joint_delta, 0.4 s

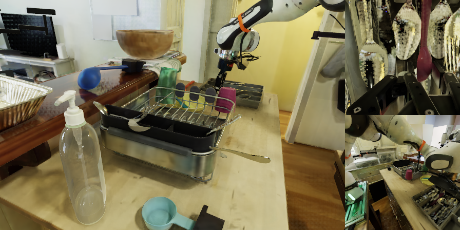R joints -32 46 -6 -81 15 132 -47, 616 -434 32, 14 4 -99, -1 100 4, 28. Camera 408 601 389, 36 -82 -44, -91 -42 3

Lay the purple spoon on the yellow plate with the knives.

R499500501500501499499499
